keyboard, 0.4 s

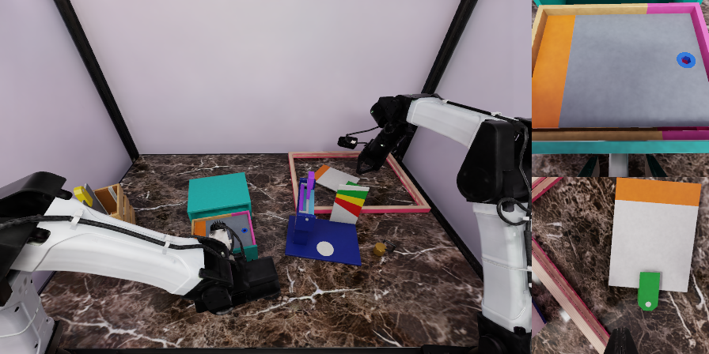R 299 465 574, -26 95 17, 59 1 81, 0. L -103 531 291, -14 71 69, 98 -1 22, 34. Camera 581, -1 65 76, 100 1 0

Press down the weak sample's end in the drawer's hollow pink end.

R> a34 r43 s29 k1 e3 L> r27 s20 k1 e1 l1
